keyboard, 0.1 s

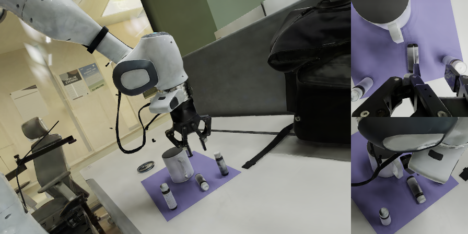R -34 248 634, -5 98 19, 99 3 12, 42. Camera 364, -8 20 98, 92 38 0

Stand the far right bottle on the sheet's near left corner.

> a4 f5 s5 i4
